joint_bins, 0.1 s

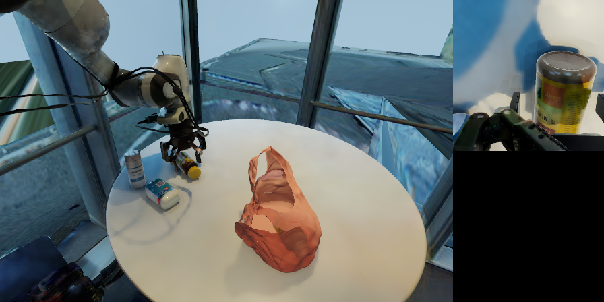R joints 36 42 -20 -101 6 133 121, 608 171 19, -4 -19 -98, 97 -24 1, 81. Camera 163 -389 525, 64 56 -53, 67 -75 1

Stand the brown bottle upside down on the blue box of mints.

127 128 128 128 129 129 127 118
